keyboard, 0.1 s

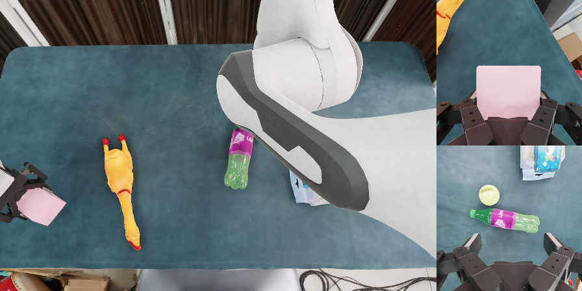R 94 601 337, 0 100 0, 2 0 -100, 85. L -456 776 185, 22 97 -13, -52 0 -86, 64. Camera 875, -1 92 40, 100 1 0

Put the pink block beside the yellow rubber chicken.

L> d8 r3 w1 q1 x40
